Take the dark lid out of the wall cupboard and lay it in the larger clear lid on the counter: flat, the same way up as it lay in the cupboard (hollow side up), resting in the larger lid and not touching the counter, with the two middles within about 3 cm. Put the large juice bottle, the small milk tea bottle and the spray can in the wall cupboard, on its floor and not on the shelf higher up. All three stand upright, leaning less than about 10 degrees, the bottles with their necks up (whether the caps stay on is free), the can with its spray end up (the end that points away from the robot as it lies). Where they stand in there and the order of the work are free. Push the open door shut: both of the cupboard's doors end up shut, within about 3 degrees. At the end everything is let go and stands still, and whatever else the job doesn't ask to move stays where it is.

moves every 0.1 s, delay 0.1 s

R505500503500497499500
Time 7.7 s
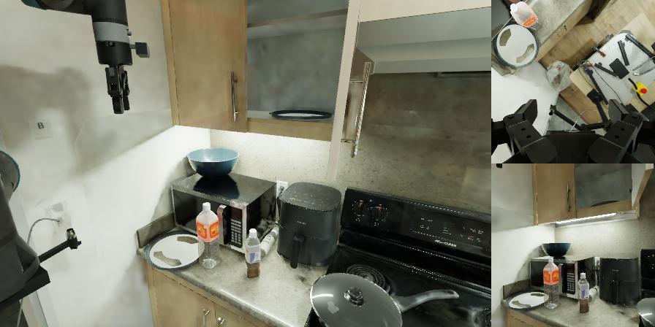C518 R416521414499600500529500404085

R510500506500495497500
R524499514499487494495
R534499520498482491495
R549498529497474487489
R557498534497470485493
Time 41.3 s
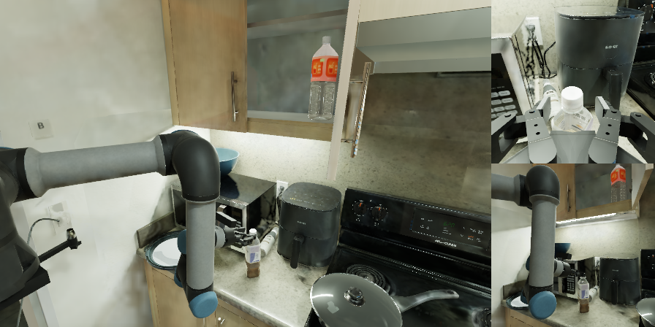C518 R501646468566534566571500429054

R509506510500500500492
R506505507
R503503503
R501502502
hold
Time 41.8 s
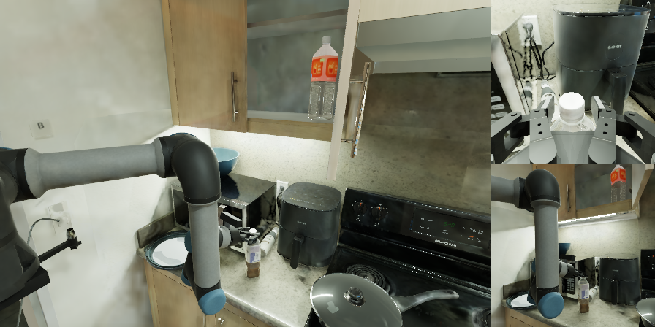C518 R505648472567534566571500429046

hold
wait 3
R500501500500500500460
R500500500500500500460
R499500500500500500460
R499500500500500500470
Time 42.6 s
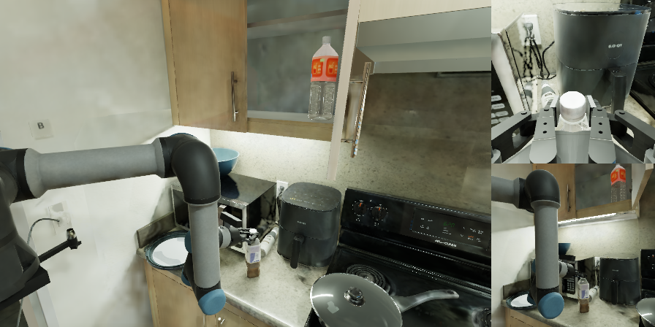C518 R504649472566534566571500429030

R500496499500500500471
R500493499500500500471
R500482499500500500471
R500472499
R500454500
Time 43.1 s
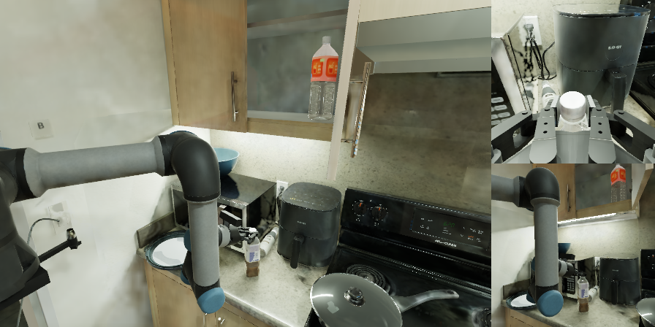C518 R504646472566535566571500429029

R501444500500499499490
R502431503
R502428505500498499490
R503423508500498500490
R503424509500497500490
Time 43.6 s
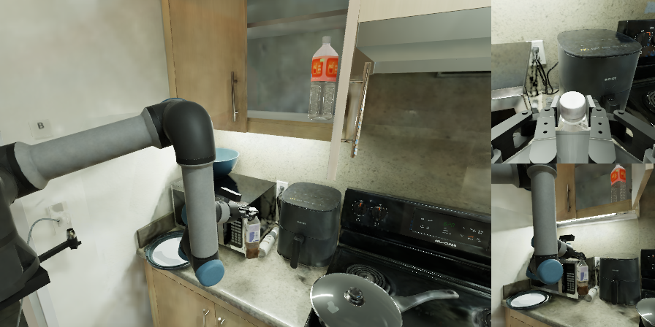C518 R504624472566535567571500430029

R504423510
R503424510501497499490
R503423510
R502423510501497499490
R502423510
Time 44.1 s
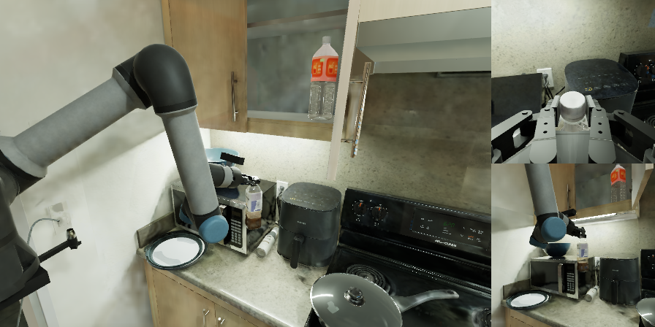C518 R505588477563535570574501433029

R502423510500497499490
R502423509
R502423509500497499490
R502423509
R502423510500497499490
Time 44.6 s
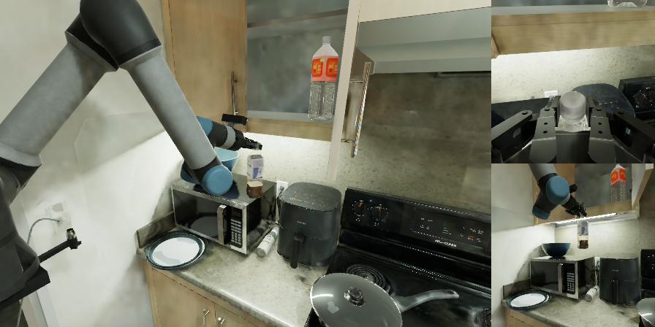C518 R506559481560535571576500435029

R501423510
R501422510501497499490
R501422509501497499490
R502422509501497499490
R502422509
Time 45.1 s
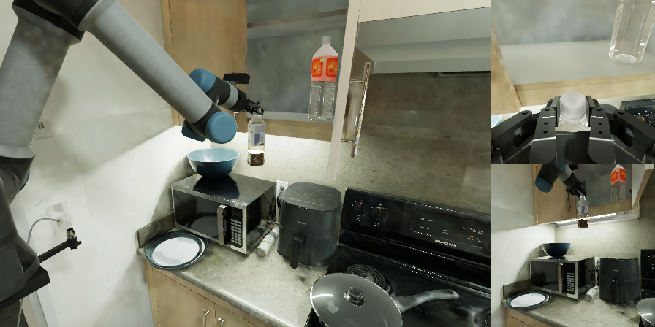C518 R507527485557535574579501438029

R502422509500498499490
R502422509
R502424509500497499490
R501434508
R500443506501498499490
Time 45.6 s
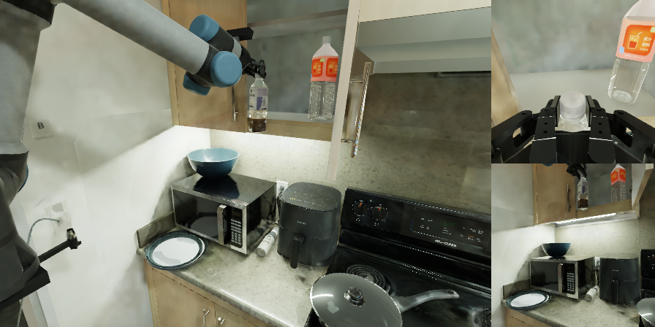C518 R508492490555536576581501441029

R499460503
R499470502
R499484500
R499489500
R499494499
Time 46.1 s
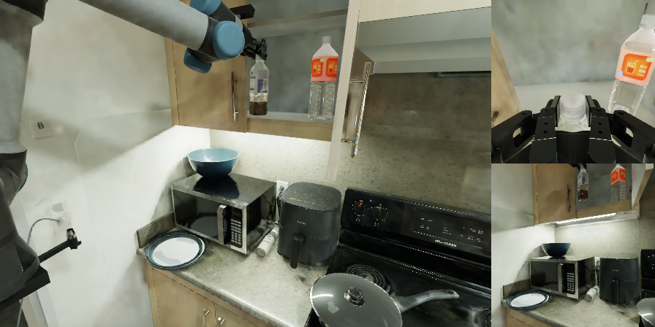C518 R509479492554536576582501442029

R499494499
R499495499
R499497500
R500498500
hold
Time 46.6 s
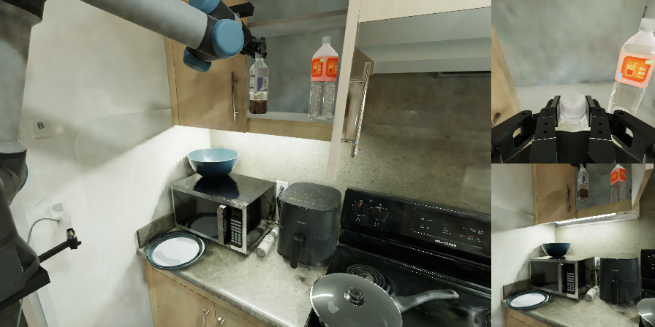C518 R508478492554535577582500442029

hold
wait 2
R503501506
R506501512
R515502528
R521504540
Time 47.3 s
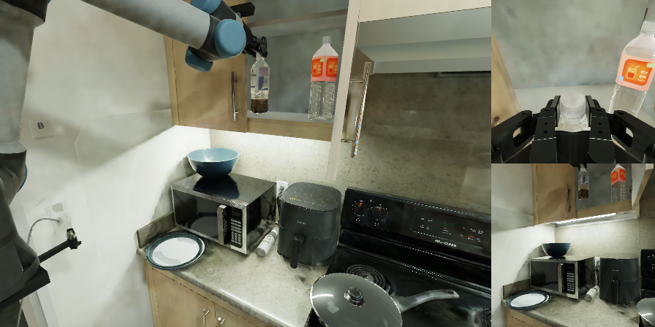C518 R510477494554534577582500442029

R529507554
R531508559
R533509563
R532508562
R531511560
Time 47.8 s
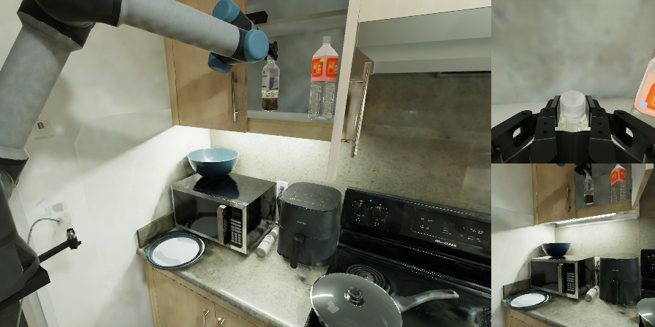C518 R521477515554534577582500442029

R529512557
R524515546
R520516537
R513518522
R508518514
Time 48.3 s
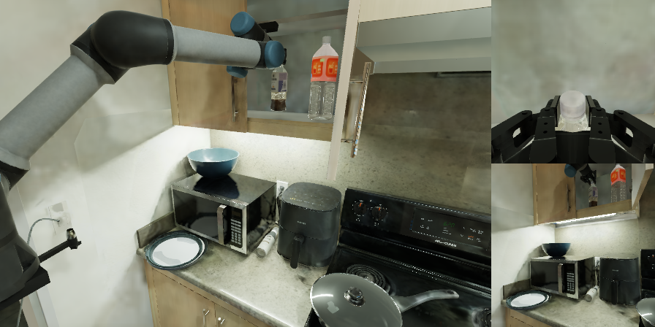C518 R533480539554534577582500442029

R503515505
R502511503
R501507502500499500529
R501507502500499500529
R501507502499499500529
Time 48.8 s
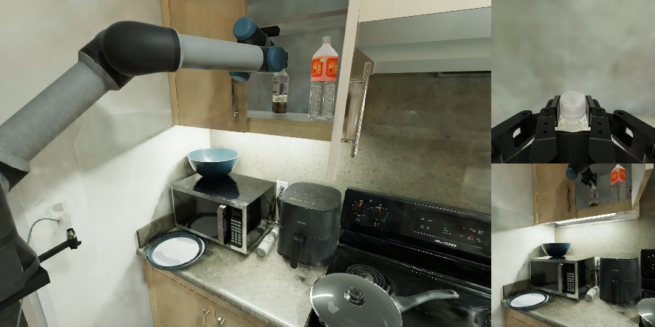C518 R534483541554534577582500442029

R501506501499500501523
R500503500500500500511
R500502500
hold
hold
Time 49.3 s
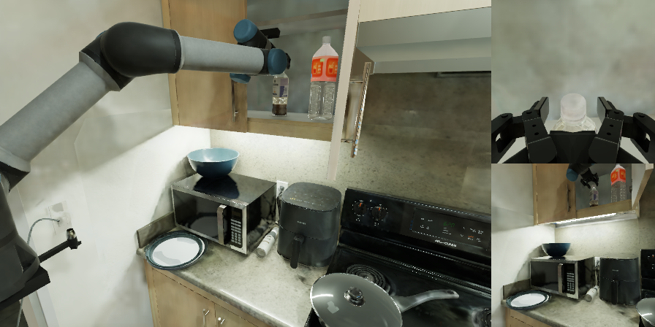C518 R535485541554534577582500443058

hold
R496500495
R493500491
R484498478
R479495469
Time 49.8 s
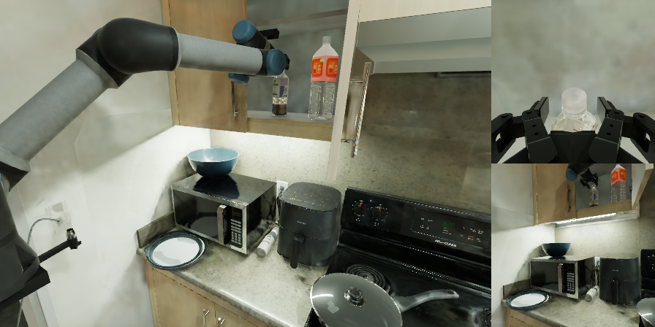C518 R533486540554534577582500443058

R468493454
R463491447
R458491441
R458491440
R462501444500500500500
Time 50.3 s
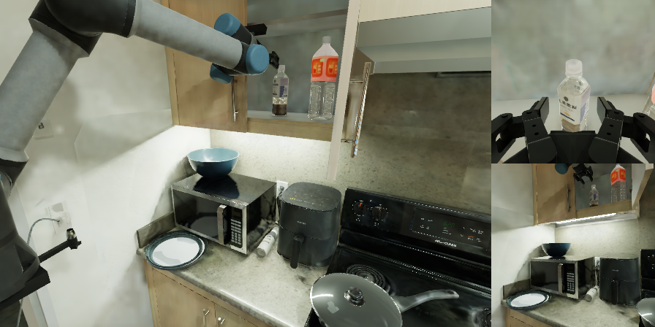C518 R519485519553535577582500443058

R467509449499500501500
R477525459499499503500
R483536465499498503500
R493553475499498505500
R497562480498498505500
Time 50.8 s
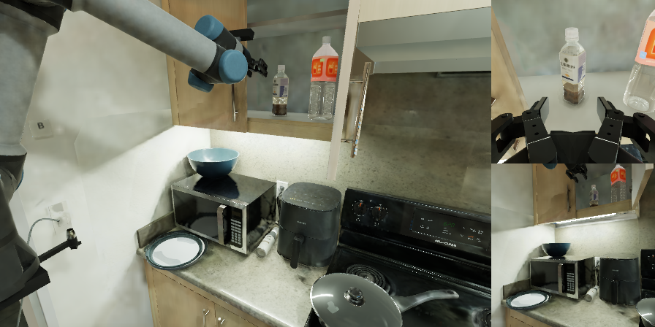C518 R507496499551538577583503444058

R502569484498498506500
R502571484498497506500
R503572484498497506500
R502573484497497507500
R502573484497498507500
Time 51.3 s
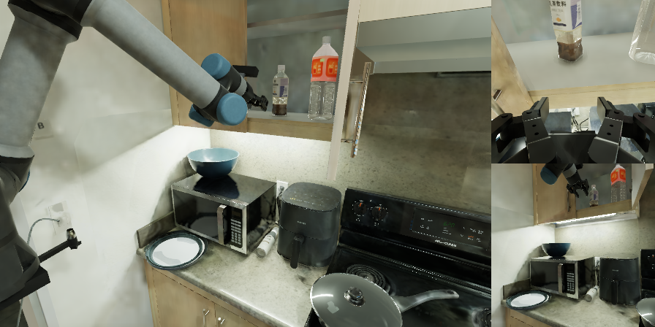C518 R507527492544545578585509448058

R502574485497498507500
R503574485498498506500
R503574485498497506500
R502573484498497507500
R502574484497497507500
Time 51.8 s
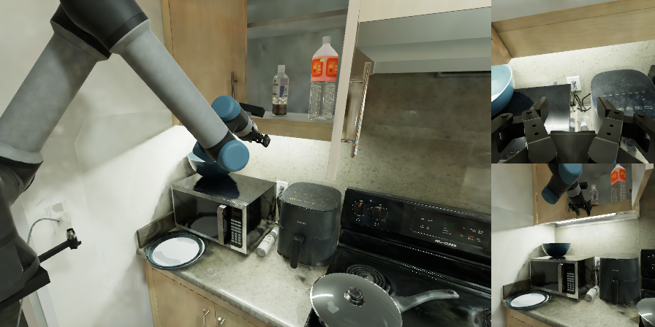C518 R509559486536552578585515450058

R502574484497497507500
R502574485497497506500
R502573487498498506500
R503573490498498506500
R505573495498498507500
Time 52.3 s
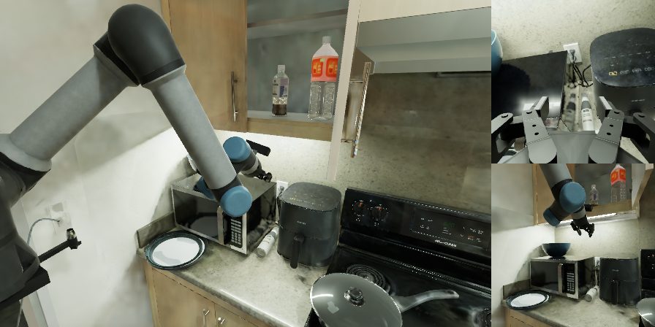C518 R509589480527558577586521453058

R505573499497497507500
R506573504497497507500
R506573507497497506500
R506573509498497507500
R505573510498497507500
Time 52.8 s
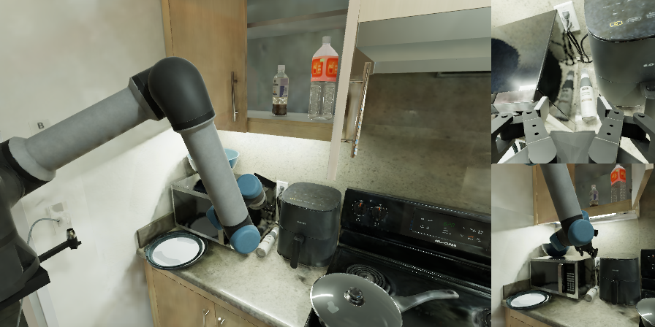C518 R512625480517564575585529456058

R505574510498497507500
R505574510497497506500
R505572510497497506500
R504571510497497507500
R504561509498498506500
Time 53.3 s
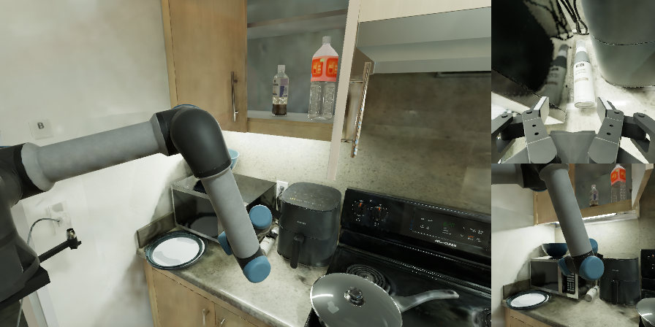C518 R514655484508568573584535458058

R503552508499498505500
R501536506499499503500
R500525504
R499511502
R500505501
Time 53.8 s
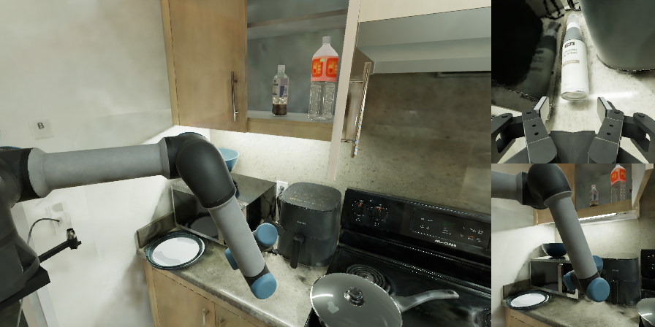C518 R516677487501570571582540459058

hold
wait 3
R500504504
R501507508499499500500
R502516518499498498500
R502523525498498497500
